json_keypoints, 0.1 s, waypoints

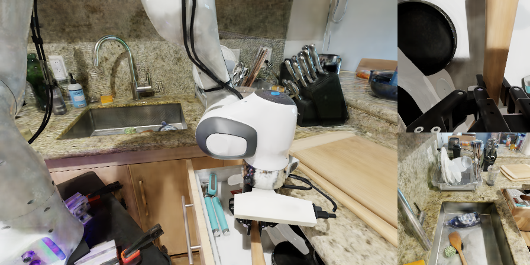R 371 -307 -77, 0 -1 -100, -58 82 -1, 22. Camera 48 -444 366, 62 63 -46, 71 -71 -1
{"arm": {"points": [370.6, -305.6, 42.5, 383.1, -324.0, -77.3, 358.8, -289.7, -77.7]}}

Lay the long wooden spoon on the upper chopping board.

{"arm": {"points": [368.1, -298.7, 124.5, 373.9, -306.6, 4.5, 362.4, -290.2, 4.6]}}
